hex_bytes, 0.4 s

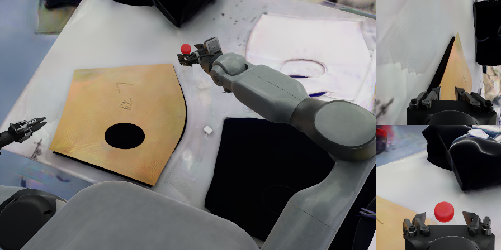R -4 807 587, -41 62 67, 85 0 53, 76. L -578 943 350, 65 41 64, 30 -91 28, 30. Camera 1021, 0 94 33, 100 0 0

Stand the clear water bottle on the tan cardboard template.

7FE7FC80D8198017F5FEE800800800800800800AA7
